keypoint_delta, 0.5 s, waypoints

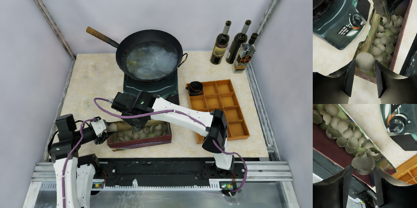R -97 774 337, -23 92 33, 56 -15 82, 40. L -231 782 310, 77 38 52, 47 23 -86, 40. Camera 959, -3 88 48, 100 4 0

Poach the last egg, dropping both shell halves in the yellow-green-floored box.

R504512495527506506515505488 L502504501501489502513496485
